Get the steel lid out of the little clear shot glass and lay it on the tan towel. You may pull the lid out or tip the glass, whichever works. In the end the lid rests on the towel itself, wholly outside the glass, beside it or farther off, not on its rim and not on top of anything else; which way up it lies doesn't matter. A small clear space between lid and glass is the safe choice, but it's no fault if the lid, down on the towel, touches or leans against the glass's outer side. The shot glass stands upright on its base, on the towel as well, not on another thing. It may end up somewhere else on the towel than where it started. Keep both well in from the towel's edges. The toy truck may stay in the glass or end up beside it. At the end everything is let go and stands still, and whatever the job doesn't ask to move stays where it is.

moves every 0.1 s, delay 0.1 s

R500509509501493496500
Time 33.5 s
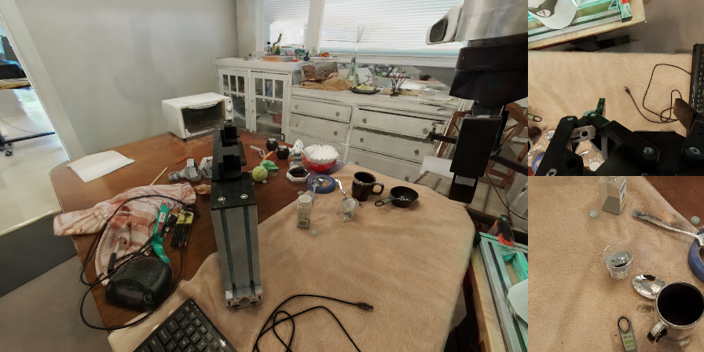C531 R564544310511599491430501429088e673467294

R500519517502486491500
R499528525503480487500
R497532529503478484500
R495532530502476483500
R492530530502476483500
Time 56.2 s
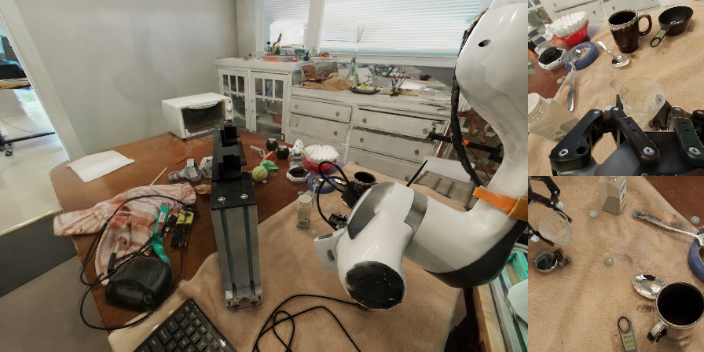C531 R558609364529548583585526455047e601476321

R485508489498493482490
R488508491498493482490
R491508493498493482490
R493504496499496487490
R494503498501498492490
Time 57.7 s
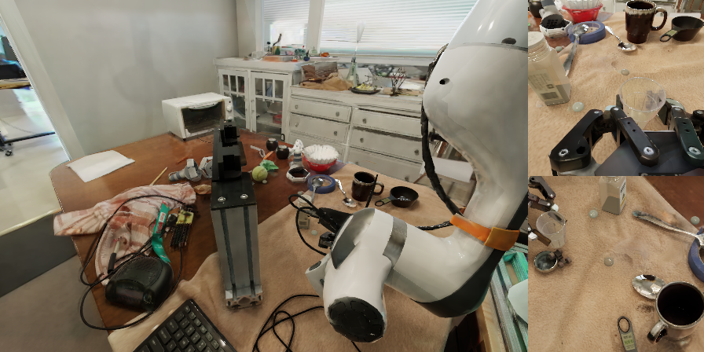C531 R554616360531545584593502464047e592484321

R495502500
R496502499
R497502499499499500540
R497502499499499501540
R498502499499499501540
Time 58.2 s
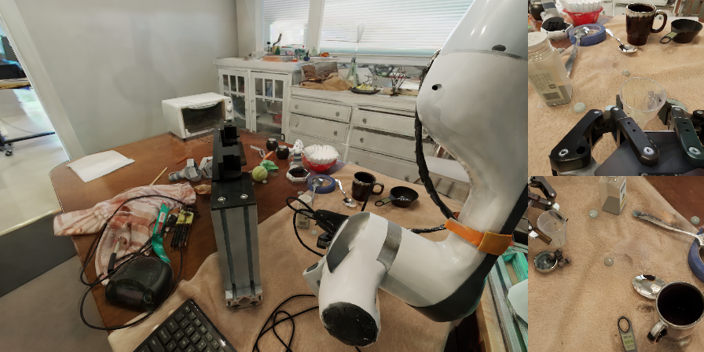C531 R553617360532543584593501464051e591485321

R498501500499499501533
R499499500499499501523
R500498501499500501513
R500497501
R501497501
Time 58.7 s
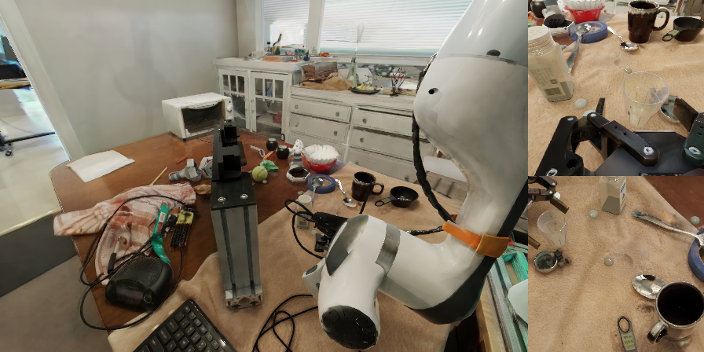C531 R552618360531543584594501465088e590486321

R501497501
R501497501
R502497501
R502497500
R503498500
R503499499
R501496492
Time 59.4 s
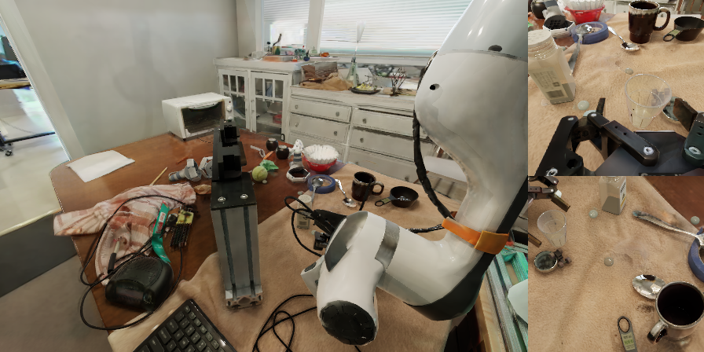C531 R552617360531544584593502464087e591485321

R497492485
R492483472
R488475462
R487464460
R486457461502501498500
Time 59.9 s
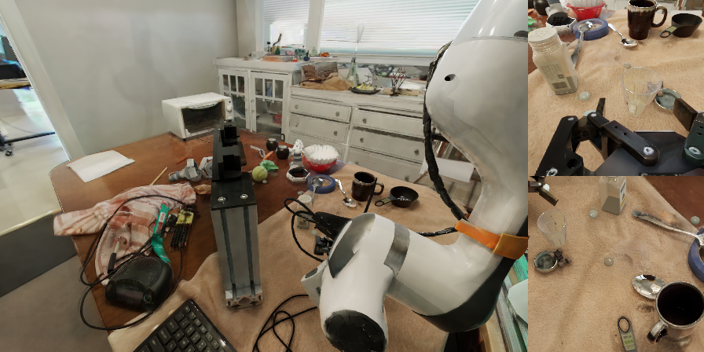C531 R550614353530546583594502465087e592483320

R490461471503501498500
R494467481503501498500
R498479491503502497500
R501488496502502497500
R502493498502502497500
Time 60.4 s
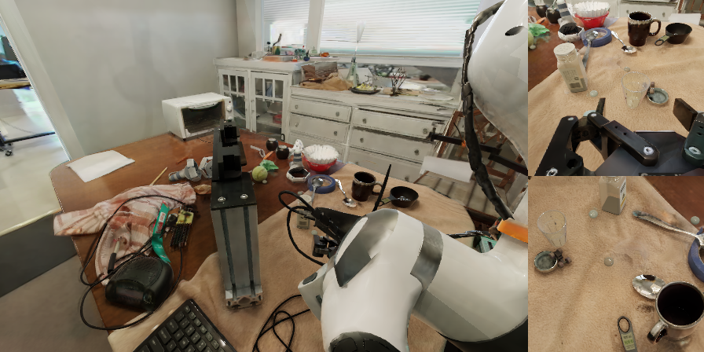C531 R546603344528546584594504466087e597479315

R502496498502502497500
R502496498502502497500
R502496498502502497500
R500496498502502497500
R499498498
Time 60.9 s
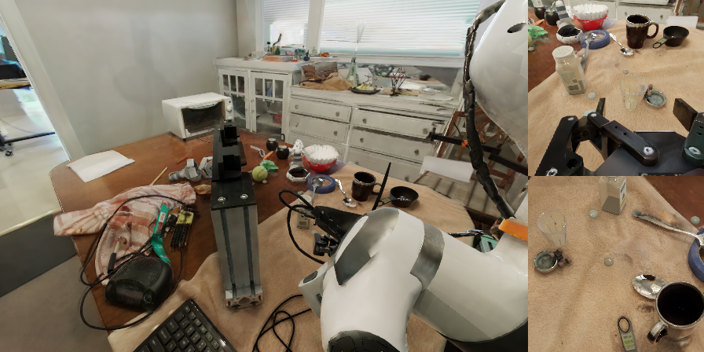C531 R547602344530545584594502465087e597479315

R498500498
R498503500
R499504501
R499504501
R500502501
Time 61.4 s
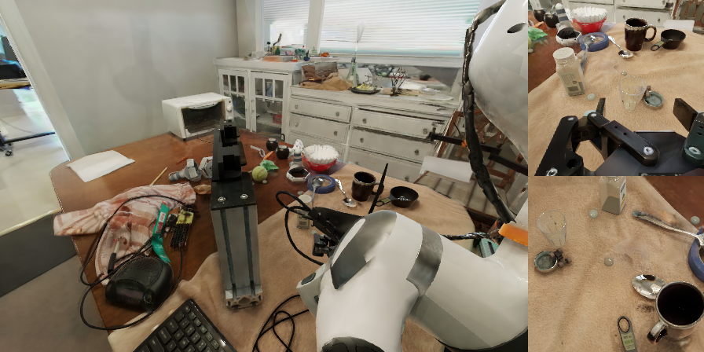C531 R547602344531544584594501465087e596480314

hold
hold
hold
hold
hold
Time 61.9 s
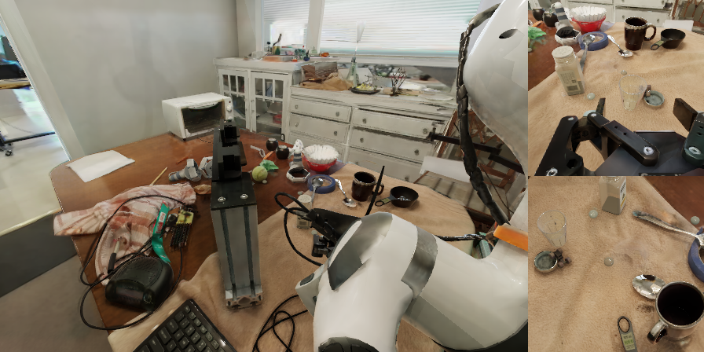C531 R546602344532544584593501464087e595480314

hold
hold
hold
hold
hold
